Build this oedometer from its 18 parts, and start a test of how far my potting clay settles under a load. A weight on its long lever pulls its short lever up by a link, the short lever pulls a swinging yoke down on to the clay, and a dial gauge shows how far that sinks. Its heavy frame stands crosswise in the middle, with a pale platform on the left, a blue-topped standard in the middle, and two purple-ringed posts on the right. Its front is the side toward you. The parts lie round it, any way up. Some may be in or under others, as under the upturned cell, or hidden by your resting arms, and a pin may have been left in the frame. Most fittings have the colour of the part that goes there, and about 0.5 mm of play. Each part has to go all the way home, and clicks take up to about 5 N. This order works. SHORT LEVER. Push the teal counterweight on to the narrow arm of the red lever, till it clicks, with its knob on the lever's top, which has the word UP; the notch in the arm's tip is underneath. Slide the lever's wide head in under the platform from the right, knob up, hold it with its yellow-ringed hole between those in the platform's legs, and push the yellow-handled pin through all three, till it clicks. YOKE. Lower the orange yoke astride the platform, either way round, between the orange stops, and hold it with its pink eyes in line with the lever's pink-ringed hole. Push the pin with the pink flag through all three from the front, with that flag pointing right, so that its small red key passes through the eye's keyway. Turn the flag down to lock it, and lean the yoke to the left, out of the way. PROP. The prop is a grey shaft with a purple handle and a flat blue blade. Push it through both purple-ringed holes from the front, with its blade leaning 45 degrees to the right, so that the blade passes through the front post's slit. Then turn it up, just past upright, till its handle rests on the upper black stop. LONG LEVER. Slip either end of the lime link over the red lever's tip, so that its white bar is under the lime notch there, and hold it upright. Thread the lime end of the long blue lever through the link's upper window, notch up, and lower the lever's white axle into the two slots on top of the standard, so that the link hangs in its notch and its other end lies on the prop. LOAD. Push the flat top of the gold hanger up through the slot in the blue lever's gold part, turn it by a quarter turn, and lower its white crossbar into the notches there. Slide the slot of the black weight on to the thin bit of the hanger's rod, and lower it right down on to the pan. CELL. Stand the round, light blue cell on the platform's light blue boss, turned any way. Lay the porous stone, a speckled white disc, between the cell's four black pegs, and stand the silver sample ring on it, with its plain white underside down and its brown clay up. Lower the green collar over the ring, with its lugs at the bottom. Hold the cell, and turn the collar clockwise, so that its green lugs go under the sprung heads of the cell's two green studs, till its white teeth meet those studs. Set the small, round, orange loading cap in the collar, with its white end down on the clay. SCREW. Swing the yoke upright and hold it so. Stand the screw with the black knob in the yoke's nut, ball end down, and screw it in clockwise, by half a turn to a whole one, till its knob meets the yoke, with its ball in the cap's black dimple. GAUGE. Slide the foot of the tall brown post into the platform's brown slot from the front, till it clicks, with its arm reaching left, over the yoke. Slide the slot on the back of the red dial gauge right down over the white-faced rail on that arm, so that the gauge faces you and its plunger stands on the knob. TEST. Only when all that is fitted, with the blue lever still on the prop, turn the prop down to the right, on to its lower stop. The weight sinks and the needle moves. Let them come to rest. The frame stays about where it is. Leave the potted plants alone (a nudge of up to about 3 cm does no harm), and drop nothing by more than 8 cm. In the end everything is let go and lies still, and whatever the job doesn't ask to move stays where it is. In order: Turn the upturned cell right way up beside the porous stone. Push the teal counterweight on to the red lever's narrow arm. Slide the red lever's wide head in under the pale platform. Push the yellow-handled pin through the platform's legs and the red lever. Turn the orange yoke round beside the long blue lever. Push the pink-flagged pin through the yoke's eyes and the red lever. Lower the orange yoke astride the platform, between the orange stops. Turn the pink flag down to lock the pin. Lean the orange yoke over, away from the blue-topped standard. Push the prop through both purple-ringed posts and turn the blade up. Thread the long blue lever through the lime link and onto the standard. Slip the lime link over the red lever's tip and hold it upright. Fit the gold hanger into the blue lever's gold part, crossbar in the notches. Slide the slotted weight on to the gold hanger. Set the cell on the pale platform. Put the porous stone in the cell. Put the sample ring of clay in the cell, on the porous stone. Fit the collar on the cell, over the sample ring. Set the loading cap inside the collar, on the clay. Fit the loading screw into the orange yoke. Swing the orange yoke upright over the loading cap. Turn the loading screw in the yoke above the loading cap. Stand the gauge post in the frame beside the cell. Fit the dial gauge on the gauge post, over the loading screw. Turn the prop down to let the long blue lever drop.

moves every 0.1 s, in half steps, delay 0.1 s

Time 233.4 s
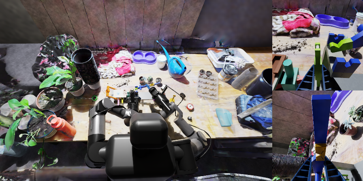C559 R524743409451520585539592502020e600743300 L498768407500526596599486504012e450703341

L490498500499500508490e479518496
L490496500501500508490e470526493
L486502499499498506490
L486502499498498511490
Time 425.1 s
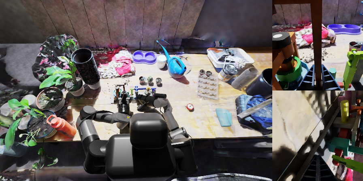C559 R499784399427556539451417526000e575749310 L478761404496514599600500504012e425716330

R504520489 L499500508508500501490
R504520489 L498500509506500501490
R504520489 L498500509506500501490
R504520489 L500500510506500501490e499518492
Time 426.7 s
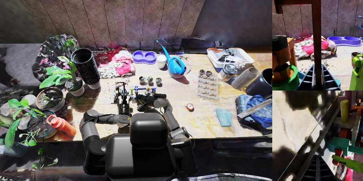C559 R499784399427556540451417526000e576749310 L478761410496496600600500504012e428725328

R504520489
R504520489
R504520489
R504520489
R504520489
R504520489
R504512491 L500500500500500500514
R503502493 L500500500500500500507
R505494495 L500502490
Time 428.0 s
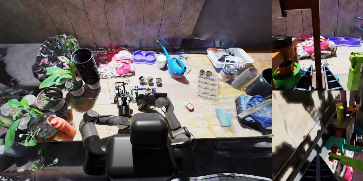C559 R503779397428558538449418527000e580748310 L478760406495495600600500505019e427725327

R560462473536478473500e546498473 L500402488486490478500e464478494
R562466474541474468500e548494473 L468386483489488476500
R564470474541474468500 L443402468492490481500
R569480477539474466500 L414446455496492489500
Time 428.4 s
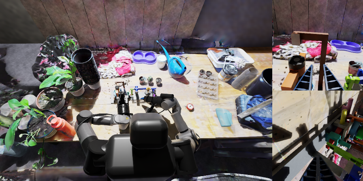C559 R515771391432561541432426498000e590746305 L473743400488504599599489513019e419721324

R569488479537472467500 L401478447501498494500e407488424
R572492481536470465500 L387502440498502502500e394482400
R574494482536472465500 L387508438499504506500
R574498484534470465500 L389506439498510513500
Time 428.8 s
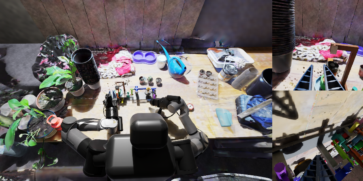C559 R529768388439565545421451463000e603740300 L452737390487503599598486513019e400713309

R574500482532470464500 L389508437495514517500
R574498484532470464500 L398532444494522521500
R572498483532468464500 L414560451491530526500
R572500485530468462540 L444548472491516518500
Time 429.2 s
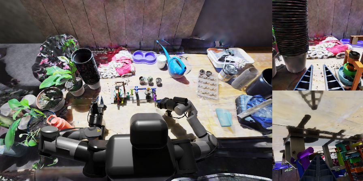C559 R544767384445568548425486435000e614733294 L432740379502503600600498498019e386694290

R572500483528468462540 L478518490495502507500
R570498483526466463540 L504502497
R570500483526466463539 L504502497
R570500485526466463526
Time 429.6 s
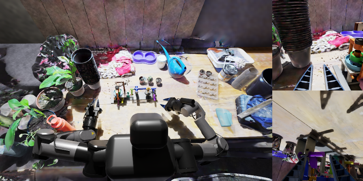C559 R558766381452572550446521419051e621724288 L427744377506506600600504494019e385689285

R570502483523466461511
R570500483521464461500
R568498483520462464500
R570498485520464464500
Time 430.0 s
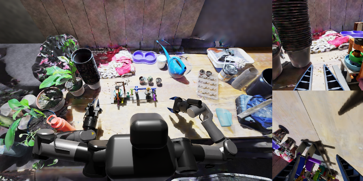C559 R572765378458575551480547414069e626715282 L427744377506506600600504494019e385689285

R570500485519464462500
R570500483517462462500
R568500483517462462500
R568500483517462462500
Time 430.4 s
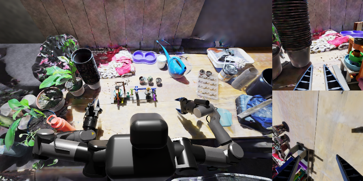C559 R585764376465578552521560423069e629708277 L427745376506506600600503494019e385689285

R568500483516460465500
R568498483514460465500
R568498483513462463500
R567498486512460463500
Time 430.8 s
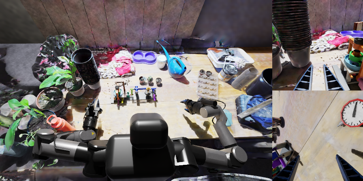C559 R599764373470580551559558444069e630705273 L427745376506506600600503494019e385689285

R564500484512458463500
R563500488512458465500
R561506489510460468500
R558512493510460466500
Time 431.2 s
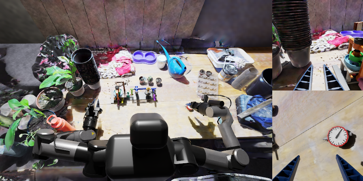C559 R612763370476583550587541474069e630704271 L427745376506506600600503494019e385689285

R552518494508458466500
R537530503508456466500
R523538514508456466500
R506546523506454466500
